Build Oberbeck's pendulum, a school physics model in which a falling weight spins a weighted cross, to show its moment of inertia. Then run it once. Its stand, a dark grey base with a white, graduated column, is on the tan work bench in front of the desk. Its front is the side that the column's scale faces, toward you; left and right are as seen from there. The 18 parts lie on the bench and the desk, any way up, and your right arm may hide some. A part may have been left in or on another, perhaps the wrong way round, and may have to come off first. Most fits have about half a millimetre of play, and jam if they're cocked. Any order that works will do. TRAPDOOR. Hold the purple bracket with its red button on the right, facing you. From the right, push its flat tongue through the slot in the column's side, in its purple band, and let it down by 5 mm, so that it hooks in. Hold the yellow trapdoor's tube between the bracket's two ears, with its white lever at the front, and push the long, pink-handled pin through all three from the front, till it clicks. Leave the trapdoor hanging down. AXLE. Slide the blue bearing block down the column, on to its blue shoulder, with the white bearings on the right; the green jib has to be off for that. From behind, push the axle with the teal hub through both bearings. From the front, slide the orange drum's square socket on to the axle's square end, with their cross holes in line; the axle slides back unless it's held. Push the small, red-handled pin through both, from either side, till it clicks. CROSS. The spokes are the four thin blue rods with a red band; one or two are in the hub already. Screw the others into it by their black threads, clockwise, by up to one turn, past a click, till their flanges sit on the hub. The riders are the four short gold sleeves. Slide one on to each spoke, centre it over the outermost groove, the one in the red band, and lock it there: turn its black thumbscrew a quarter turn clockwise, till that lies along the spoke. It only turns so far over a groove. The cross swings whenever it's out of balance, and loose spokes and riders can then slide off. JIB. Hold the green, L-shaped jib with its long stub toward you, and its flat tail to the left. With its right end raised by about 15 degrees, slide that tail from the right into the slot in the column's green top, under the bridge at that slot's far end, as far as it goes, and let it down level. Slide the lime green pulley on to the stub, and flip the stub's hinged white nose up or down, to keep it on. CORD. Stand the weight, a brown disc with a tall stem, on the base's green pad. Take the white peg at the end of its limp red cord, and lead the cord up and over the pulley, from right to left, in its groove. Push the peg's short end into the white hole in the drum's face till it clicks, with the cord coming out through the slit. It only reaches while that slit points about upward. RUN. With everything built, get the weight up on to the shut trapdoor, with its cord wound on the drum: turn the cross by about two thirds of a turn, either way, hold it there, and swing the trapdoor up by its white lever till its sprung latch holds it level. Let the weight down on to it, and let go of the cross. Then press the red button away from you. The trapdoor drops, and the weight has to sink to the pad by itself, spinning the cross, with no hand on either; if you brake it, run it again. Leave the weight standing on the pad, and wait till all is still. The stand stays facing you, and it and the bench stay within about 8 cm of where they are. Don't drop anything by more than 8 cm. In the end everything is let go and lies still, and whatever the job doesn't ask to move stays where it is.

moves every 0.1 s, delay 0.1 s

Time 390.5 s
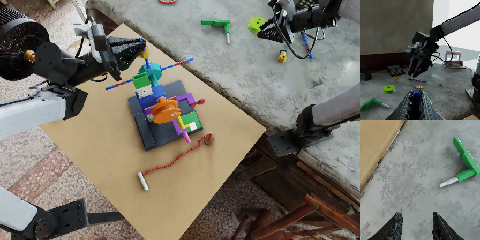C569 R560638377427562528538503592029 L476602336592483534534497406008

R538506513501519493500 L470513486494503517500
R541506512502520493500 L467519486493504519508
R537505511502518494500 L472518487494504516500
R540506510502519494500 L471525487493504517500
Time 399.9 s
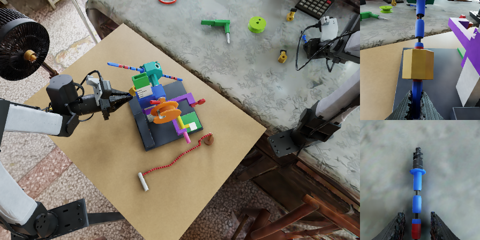C569 R616672391490570571599500514022 L459656329593520532533495406008

R500501499500500500490 L501497502
R500501499500500500492 L501497502
R500501499500500500493 L501498502
R500501499500500500495 L501498502
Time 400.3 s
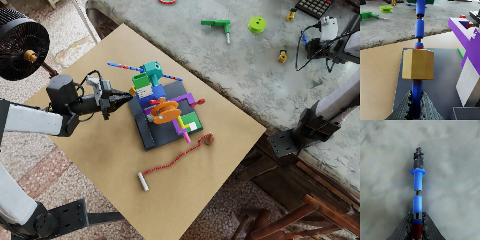C569 R616672391490569571599500514007 L459656329593520532533495406008

R500501500499500500495 L501497502
R500501500499500500495 L501497502
R500501499499500500495 L501497502
R500501499499501500505 L501498502
L501497502
L501497502
L501497502
L501497502
L501498502
L501497502
L501497502
R501492501 L501497502
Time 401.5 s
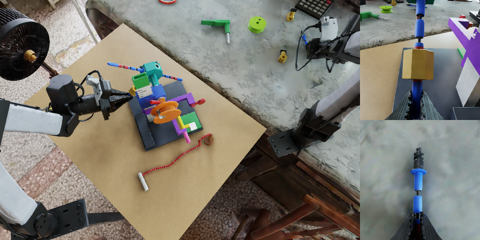C569 R616672391490569571599500514007 L459656329593520532533495406008

R502484503500500500500 L501498502
R501479501 L501497502
R500474500499499500500 L501497502
R500462502 L501498502
R501450506502497497500 L501498502
